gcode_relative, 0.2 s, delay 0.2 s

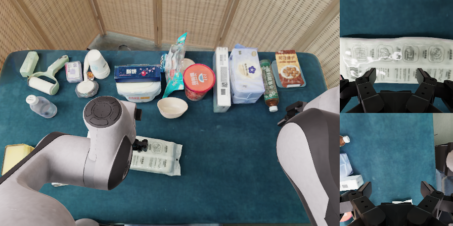R 326 -259 309, -1 2 -100, -100 4 1, 85. L 300 149 128, 1 2 -100, 0 -100 -2, 70. Camera 156 10 852, 36 2 -93, 13 -99 2

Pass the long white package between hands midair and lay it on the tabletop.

T2 G91 G1 X0.0 Y0.1 Z-2.2
